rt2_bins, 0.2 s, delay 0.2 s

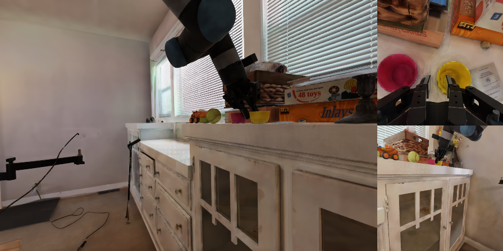R 752 -137 35, 40 -18 -90, -12 -98 15, 25. Camera 233 -449 14, 65 76 -3, 76 -65 -3

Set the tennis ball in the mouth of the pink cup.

0 126 152 143 132 127 128 61
